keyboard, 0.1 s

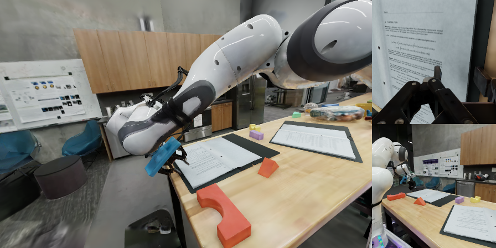R -47 342 467, 56 79 25, -72 62 -32, 45. Camera 369, -3 30 95, 100 10 0

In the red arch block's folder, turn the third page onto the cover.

> x1
